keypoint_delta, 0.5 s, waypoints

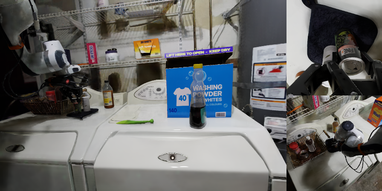R -412 159 902, 9 94 34, -97 1 24, 41. Camera 250, -1 17 99, 100 7 0

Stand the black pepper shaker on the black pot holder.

R500503499519501495481501504
